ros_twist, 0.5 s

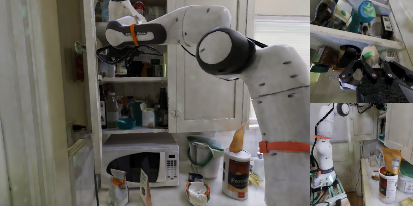R 758 128 714, 71 -25 -66, 28 96 -6, 49. Camera -80 413 598, 85 -51 -10, -52 -86 -1

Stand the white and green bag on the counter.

twist: {linear: {x: -0.234, y: 0.016, z: -0.034}, angular: {x: 0.00, y: 0.00, z: -0.07}}
gripper: {position: 0.009}
